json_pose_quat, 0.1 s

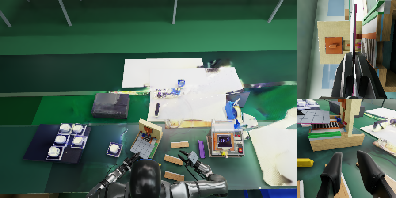R 229 -191 126, 62 76 -19, 78 -63 5, 22. L 235 60 107, 71 -71 -2, -1 2 -100, 3. Camera -97 -6 1178, 57 0 -82, -1 -100 -1
{"right": {"position": [0.229, -0.191, 0.126], "rotation": [0.257, -0.690, -0.347, -0.581], "gripper": 0.022}, "left": {"position": [0.235, 0.060, 0.107], "rotation": [0.268, -0.271, 0.662, -0.645], "gripper": 0.003}}

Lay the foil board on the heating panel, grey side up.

{"right": {"gripper": 0.023}, "left": {"position": [0.232, 0.058, 0.096], "rotation": [0.280, -0.288, 0.655, -0.640], "gripper": 0.000}}
